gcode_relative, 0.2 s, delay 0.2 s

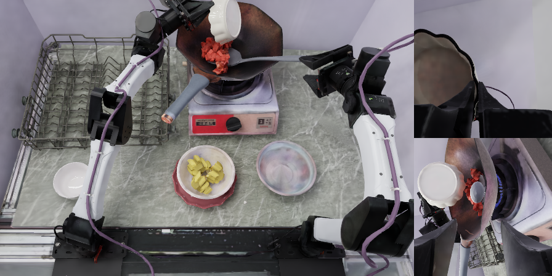R 399 -273 305, 89 22 -41, -31 -38 -87, 53. L 592 -11 336, 47 -80 38, -23 31 92, 6. Camera -179 23 956, 48 -4 -87, -1 -100 4

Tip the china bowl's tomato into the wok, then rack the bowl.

T1 G91 G1 X0.0 Y0.0 Z0.0 A0.0 B0.0 C0.0 S53.5
T2 G91 G1 X-0.1 Y-0.7 Z-0.2 A0.0 B0.0 C0.0 S0.0
